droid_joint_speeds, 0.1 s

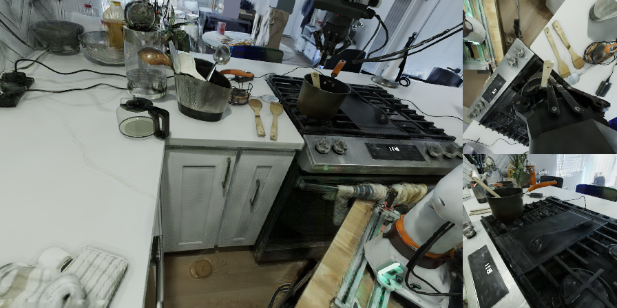R joints -17 -7 -6 -105 -1 98 67, 484 -207 256, 0 -1 -100, 100 0 0, 0. Camera 225 620 447, 43 -65 -63, -74 -65 16

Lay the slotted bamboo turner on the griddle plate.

[-0.05, 0.15, -0.14, 0.16, 0.33, -0.18, -0.23, 0.52]
